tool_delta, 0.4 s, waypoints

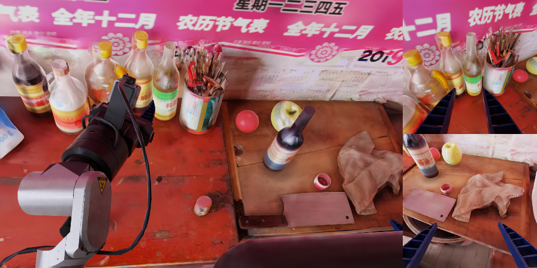R 598 731 298, -40 57 72, 89 4 46, 102. L -30 622 465, 31 32 89, 94 0 -33, 42. Camera 825, 13 83 54, 99 -16 0

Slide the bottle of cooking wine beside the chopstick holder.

L526507598499508500499
